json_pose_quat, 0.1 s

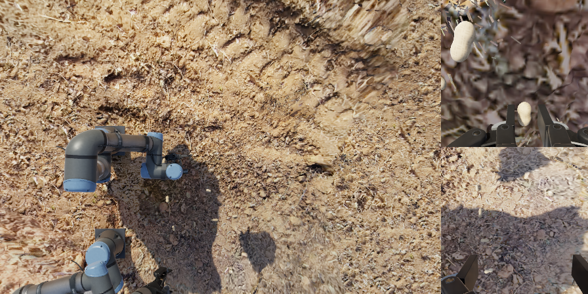R 379 -329 456, 47 3 -88, 1 -100 -2, 87. L 357 104 34, -9 -9 -99, 99 10 -10, 24. Camera 562 250 1991, 2 0 -100, 100 0 2
{"right": {"position": [0.379, -0.329, 0.456], "rotation": [0.013, -0.971, -0.001, -0.240], "gripper": 0.087}, "left": {"position": [0.357, 0.104, 0.034], "rotation": [0.003, -0.668, -0.742, 0.062], "gripper": 0.024}}

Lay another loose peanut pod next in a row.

{"left": {"position": [0.356, 0.103, 0.032], "rotation": [0.004, -0.667, -0.742, 0.063]}}
